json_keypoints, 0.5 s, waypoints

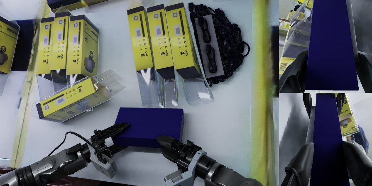R 157 -71 73, 36 90 -25, 54 2 84, 38. L 179 26 50, 51 -80 -32, -54 -1 -84, 54. Camera 150 -196 717, 19 28 -94, 8 -96 -27
{"right": {"points": [113.3, -178.4, 102.8, 141.3, -71.2, 48.3, 172.3, -70.1, 96.9]}, "left": {"points": [117.7, 121.3, 88.6, 159.0, 25.2, 19.1, 199.1, 25.9, 81.5]}}

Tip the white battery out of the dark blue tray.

{"right": {"points": [107.2, -176.7, 99.1, 135.7, -69.0, 47.8, 163.6, -68.0, 91.1]}, "left": {"points": [99.3, 138.6, 93.8, 134.0, 40.6, 18.8, 182.9, 41.5, 94.8]}}
